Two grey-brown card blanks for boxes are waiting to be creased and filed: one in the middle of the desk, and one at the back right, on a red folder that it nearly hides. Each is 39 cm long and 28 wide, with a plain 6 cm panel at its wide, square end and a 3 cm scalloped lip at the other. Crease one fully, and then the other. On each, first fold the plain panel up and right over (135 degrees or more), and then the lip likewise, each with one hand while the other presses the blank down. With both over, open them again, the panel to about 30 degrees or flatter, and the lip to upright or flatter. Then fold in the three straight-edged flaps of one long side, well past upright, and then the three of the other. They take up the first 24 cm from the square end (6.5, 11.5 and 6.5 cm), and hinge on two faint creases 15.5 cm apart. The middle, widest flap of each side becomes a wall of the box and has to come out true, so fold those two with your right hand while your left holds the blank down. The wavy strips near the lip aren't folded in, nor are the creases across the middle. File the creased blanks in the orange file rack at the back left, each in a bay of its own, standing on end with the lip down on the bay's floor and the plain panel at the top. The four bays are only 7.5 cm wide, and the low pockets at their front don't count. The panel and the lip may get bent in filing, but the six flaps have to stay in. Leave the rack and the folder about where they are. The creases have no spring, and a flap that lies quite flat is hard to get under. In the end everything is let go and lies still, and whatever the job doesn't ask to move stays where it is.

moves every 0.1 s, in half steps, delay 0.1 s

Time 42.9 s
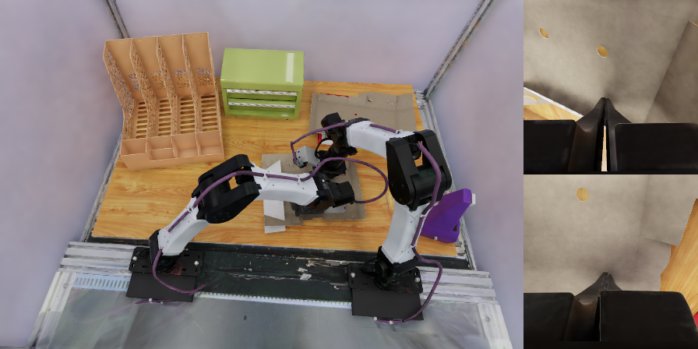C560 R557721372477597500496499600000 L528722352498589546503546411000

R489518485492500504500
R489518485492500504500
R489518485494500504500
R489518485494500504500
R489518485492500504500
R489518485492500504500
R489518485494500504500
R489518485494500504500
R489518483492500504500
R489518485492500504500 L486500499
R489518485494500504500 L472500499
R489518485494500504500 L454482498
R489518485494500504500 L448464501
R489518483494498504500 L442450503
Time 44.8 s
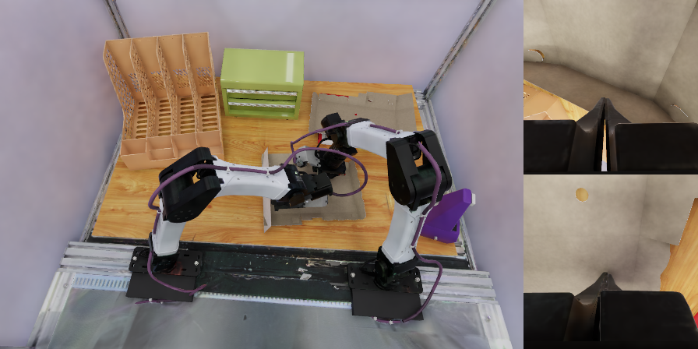C560 R557721372477597501497499600000 L511712351499588547504547412000

R491518484492498504500 L418508496
R491518484492498504500 L454508500
R491518484492498502500 L486510503
R491518484492498502500 L512510503
R491518484492498504500 L514512501
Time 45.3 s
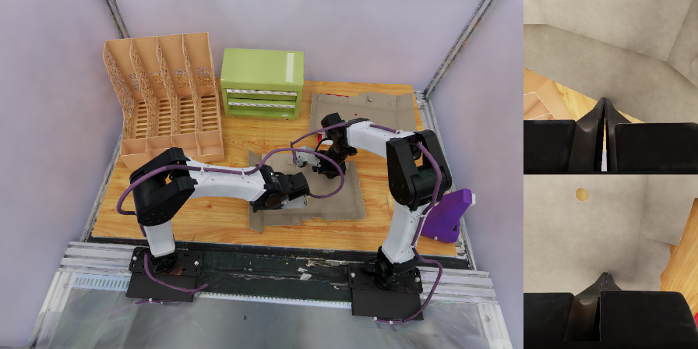C560 R557721372477597501497499600000 L497711350497588546504547412000

R491518484492498502500 L498522500
R491518484492498502500 L484532499
R491518484492498504500 L478538497
R491518482492498502500 L482532499
R491518484492498502500 L498516502
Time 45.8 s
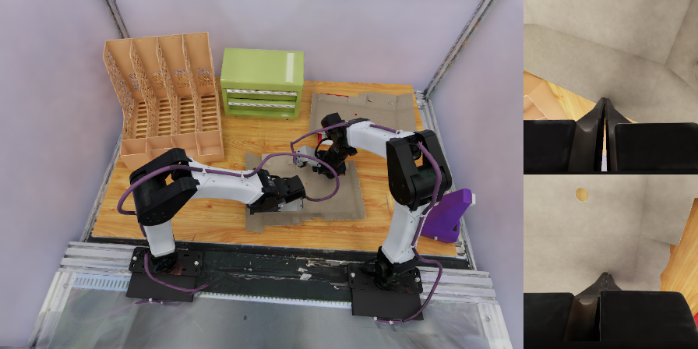C560 R557721372477597501497499600000 L494715350496589546503546412000

R491518484492498502500 L506508502
R491518484492498502500 L506502502
R491518484492498504500 L504502500
R500476496492498502500 L502474500
R508434510492498502500 L502446500
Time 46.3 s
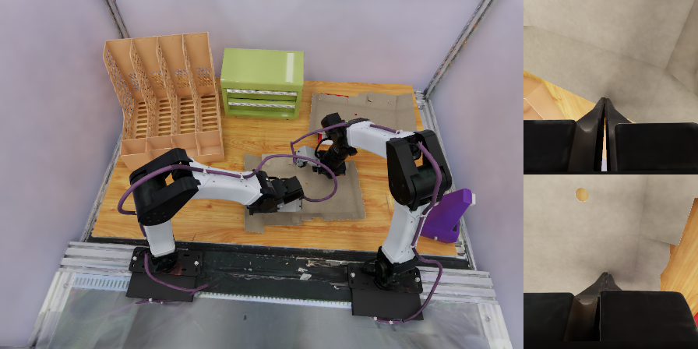C560 R557721372477597501497499600000 L495716350497588547503547412000

R507434512494498504500 L502448500
R507444516 L506456500
R510470502 L504476498
R512480495 L498490496
R498452510496502510500 L508494500494504492500
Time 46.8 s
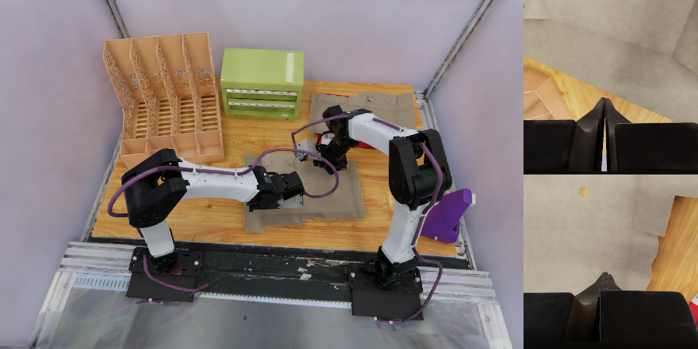C560 R557715373475597497496502600000 L495711350498588547504547412000

R491422518495508520500 L518494503491508480500
R485410527495510526500 L522494505491510474500
R464430534493510530500 L526498507492512466500
R443458531485510531500 L530506505490514464500
R435478531483510529500 L530510503490516466500
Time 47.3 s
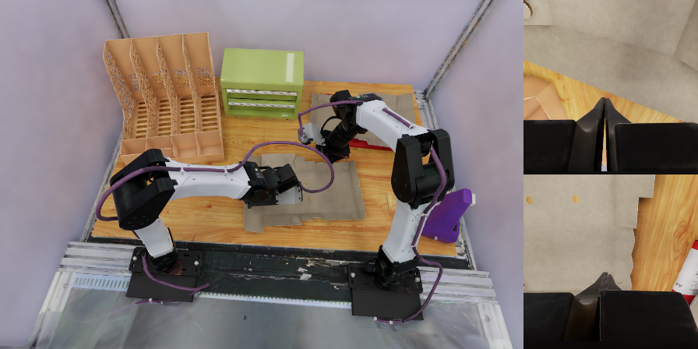C560 R554704378463593498500502600000 L496709352509589544506544410000

R428490538481512531500 L536510504490516462500
R424490540484514533500 L540506504490518460500
R426484540486514533500 L540506504492516460500
R422482544488514535500 L544502506492516458500
R416482546486514537500 L548502504492518456500
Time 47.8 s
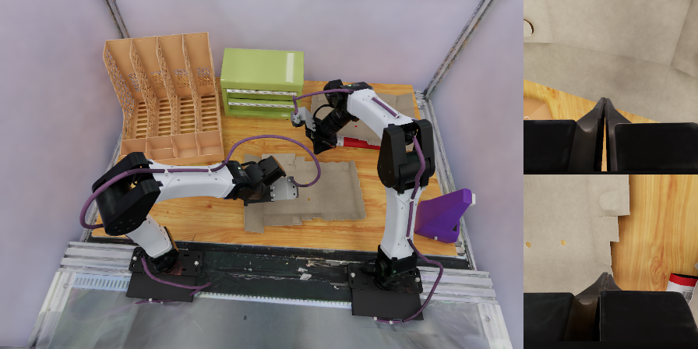C560 R542704387448585493506512599000 L497711353527588539508538408000

R418482544488514535500 L546502504492518460500
R416500544488514535500 L546500504492518458500
R418514540486514537500 L548498506492520454500
R426516542490512535500 L546496504492518458500
R444534535492514540500 L548496506492520452500
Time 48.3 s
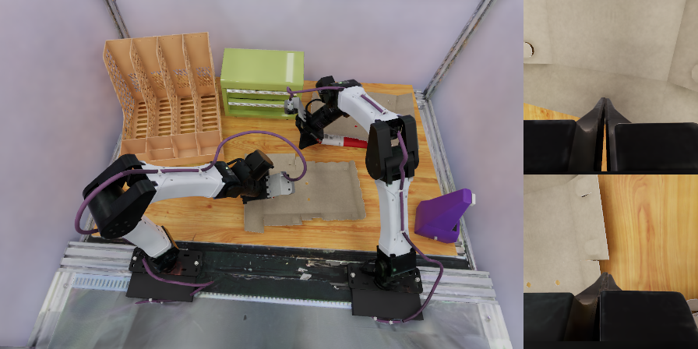C560 R531707394433574491512523597000 L501713354546583532510531405000

R459542528492514544500 L554494503493522448500
R473528519496512536500 L546494502494520456500
R483526519498510532500 L548494502494522454500
R491524522499510528500 L554492503493524448500
R493514518501508522500 L548506502494522452500
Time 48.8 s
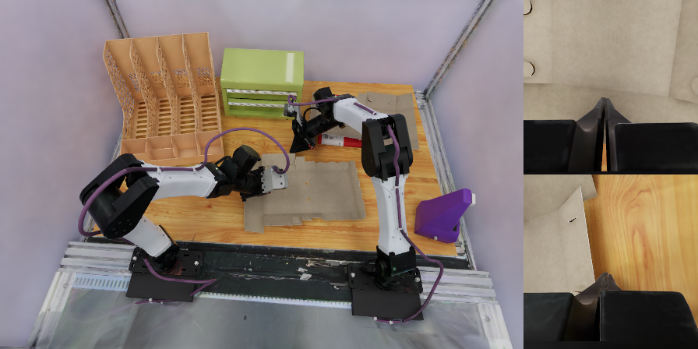C560 R525716396420560491514532594000 L505713356565572525510524404000

R495508514501504516500 L544518498494520460500
R495500512503502512500 L542518492497518472500
R494494510502502510500 L536514494501516478500
R498496508500502506500 L528506495501512482500
R500498506 L520510495501510486500
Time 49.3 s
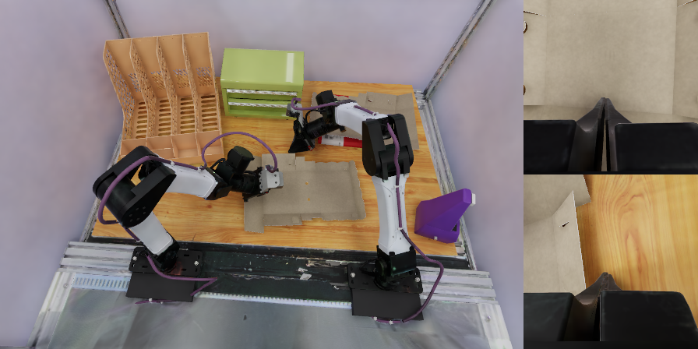C560 R524717397417555493514532594000 L508717357576562519508520402000

R500498504 L516514493500508490500
R502500504 L514518493500508492500
L512522491498506492500
L512522491498506492500
L512520491498506492500
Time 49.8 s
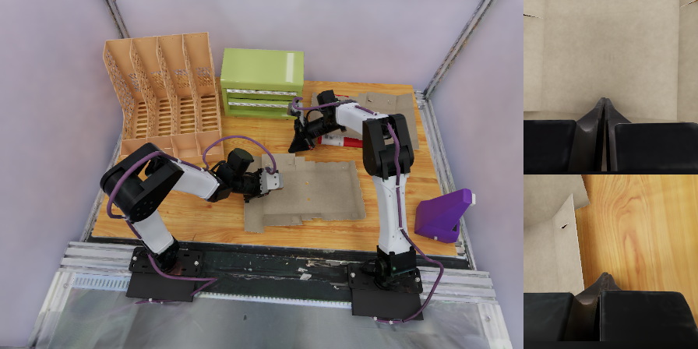C560 R524717398416553494514533594000 L509719357578560519507521403000

L507518488496506496500
L503518486494506498500
L499520482494506498500
L499520482494506498500
L499520484494506498500
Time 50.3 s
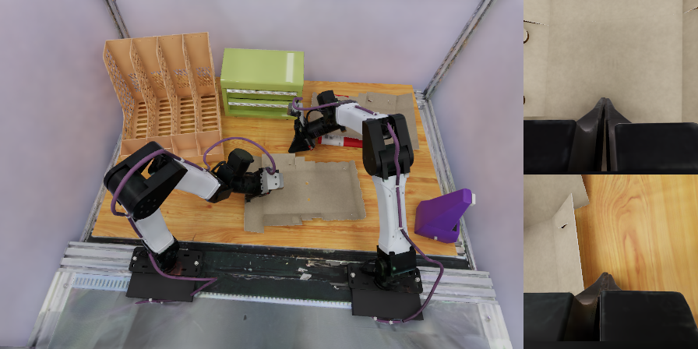C560 R524717398416553494514533593000 L511719358579558519507523403000

L499518484492504500500
L495518484492504502500
L493518484492502504500
L491518484492502506500
L491518484492500506500
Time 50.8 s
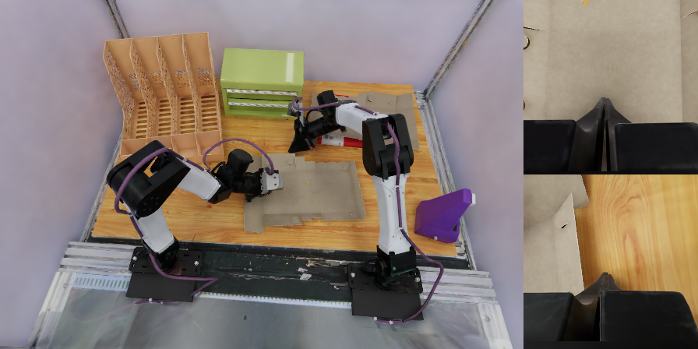C560 R524717398416553494514533593000 L512719358581555518506523403000

L491518486492500506500
L489518487492500506500
L489518489492500506500
L490516491494500506500
L492514490494500506500
L492514490494498506500
L492514490494498506500
L492514490494498506500
L492514490494500506500
L492514490494498506500
L492514490494498506500
L492514490494498506500
L492514490494498506500
R502502496 L492514490494498506500
R504504492 L492514490494498506500
R505506486 L492514490494498506500
R507508482 L492514490494498506500
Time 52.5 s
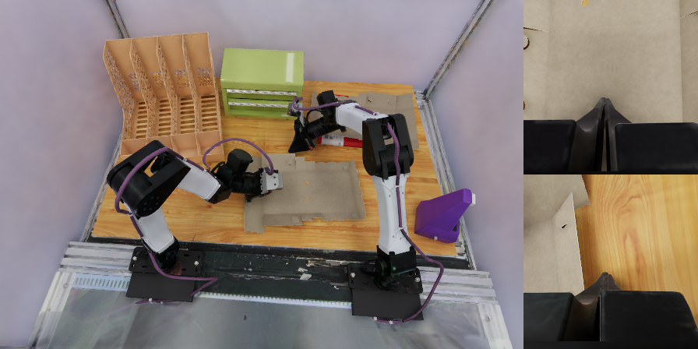C560 R524718397416553494514533593000 L512719358582555518506523403000

R507498474 L492514490494498506500
R505484470 L492514490494498506500
R506470462 L492514490494498506500
R504454462 L492514490494498506500
R504450456506502498500 L490514492496498506500
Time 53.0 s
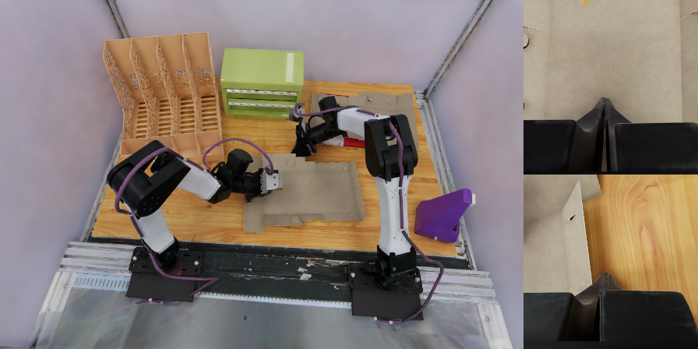C560 R525718392415552493513535593000 L512719358582555518506523403000

R503452446506502498500 L490514492496498506500
R505464430506502498500 L492514492496498506500
R500474424508500498500 L490514492496498506500
R496490428510500498500 L492514492496498506500
R495502438510500498500 L492514492496498506500
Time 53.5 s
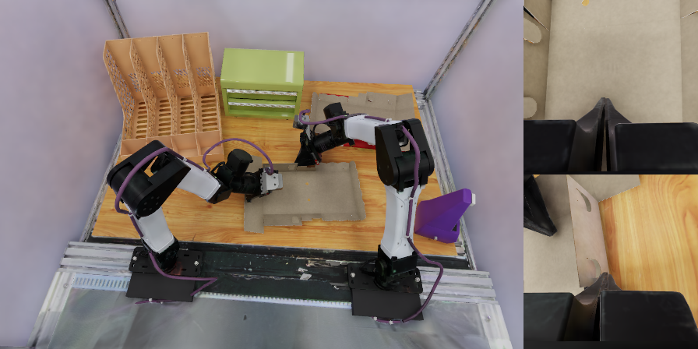C560 R527714379415552492514537592000 L512719358582555518506523403000

R494512458512500499500 L492514492496498506500
R495518472512500499500 L492512492496498504500
R496508490514500499500 L492512492496498504500
R494496500514500499500 L492512492496498506500
R494490504514500497500 L496484498494498506500
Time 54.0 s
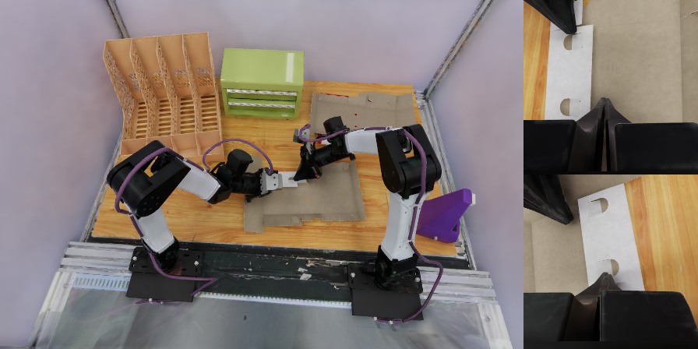C560 R527718371415552492514537592000 L512719358582555518506523403000

R496490502512500497500 L502454504494498506500
R496490500510500498500 L506430508494498506500
R514464499510500498500 L511432511
R530440501508500498500 L519436521508498494500
R540430502 L530434535515498485500
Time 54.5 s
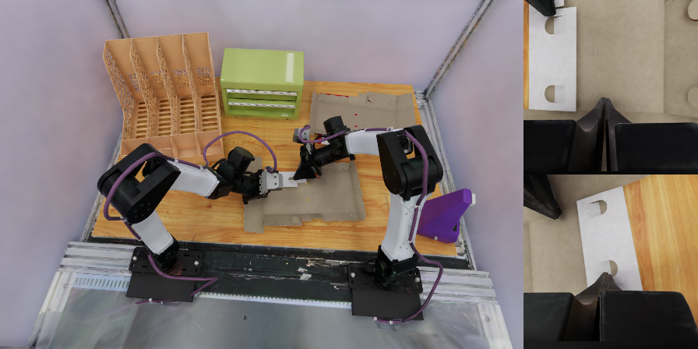C560 R527716371415552493514534593000 L508720354576564511504513401000

R549444478516492497500 L536432540519498483500
R556464457526486495500 L536432540519498483500
R544480454524484495500 L536432540519498481500
R539504446524482495500 L511428554519498481500
R538520454526482495500 L483426565519500481500
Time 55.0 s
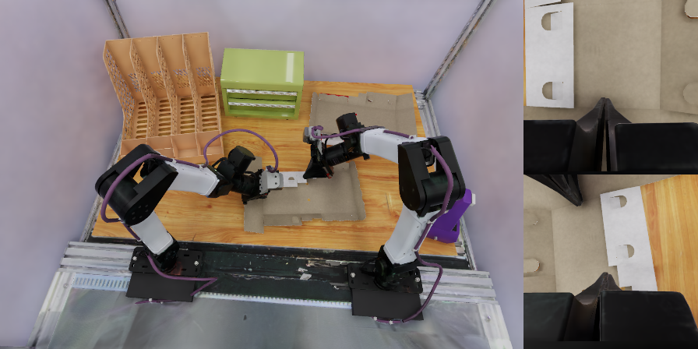C560 R534706365416554495509523597000 L508718354575566511504512401000

R544534450526482493500 L461434566517502483500
R536540464532482492500 L457452572502498494500
R525542485538480494500 L473464571488496505500
R516544499530486497500 L486472579479492511500
R510542508522490497500 L482488579471488515500
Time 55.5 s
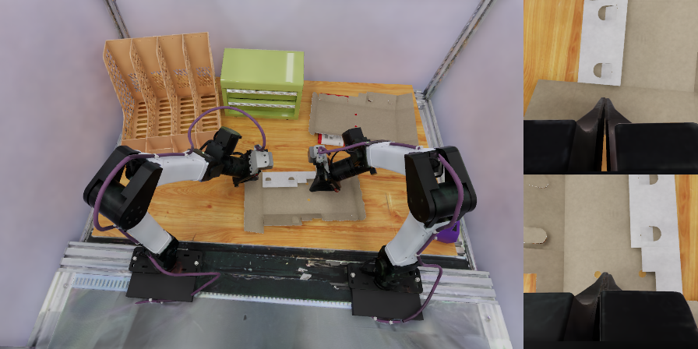C560 R539712356418557494499510600000 L501709368574564518513513402000

R507546512514496499500 L469508570463486520500
R506556510508498500500 L463516566459484522500
R506552504 L461512568459482522500
R506538502 L459512570461480522500
R506520506 L457516570461478524500
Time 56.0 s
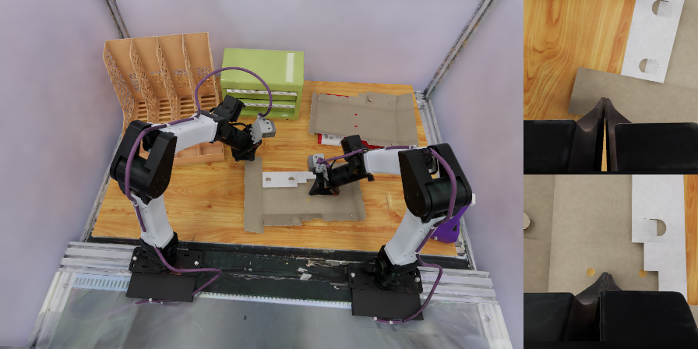C560 R539719357418557496496502600000 L497708384564576511524495403000

R508520502 L457520562461478524500
R508520498 L464520542469482520500
R508520496 L469532526471484517500
R508518496 L475536513475486513500
R508518496 L481538521479486511500
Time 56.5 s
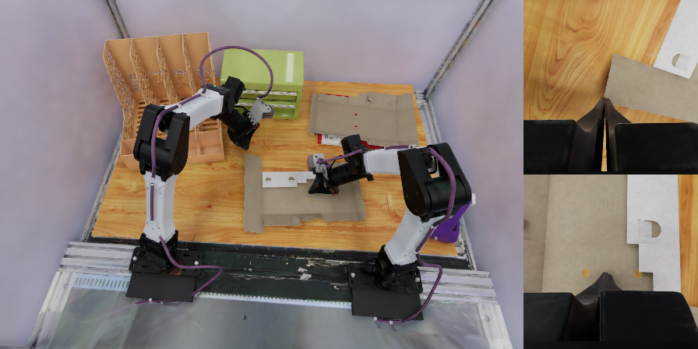C560 R539719358417556496496500600000 L492710395553585502536480409000

R508518496496500494500 L481538523482486509500
R508518496498500492500 L483530523486488509500
R508518496498500492500 L487524519490490506500
R508518496498500492500 L491522516494492504500
R508518496498500492500 L493524514494492502500
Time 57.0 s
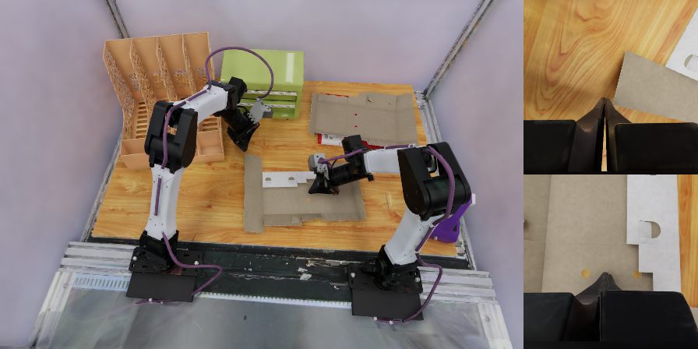C560 R539719358416555496496500600000 L490715397547588496542474413000

R508518496496502492500 L495526516494492502500
R508518496496502492500 L497526518496492502500
R508518496496502492500 L495522518498494502500
R508518496496502490500 L495516516
R508518496496502490500 L497510518
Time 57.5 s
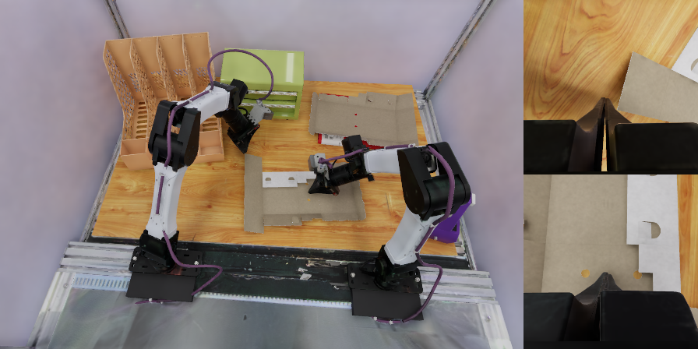C560 R539719358416555496496500600000 L490718397545589494546472416000

R508518496496502490500 L499508518
R508518496496502490500 L499508516
R508518496496502490500 L499510514
R508518496496502490500 L496506510
R508518494496502490500 L498502508
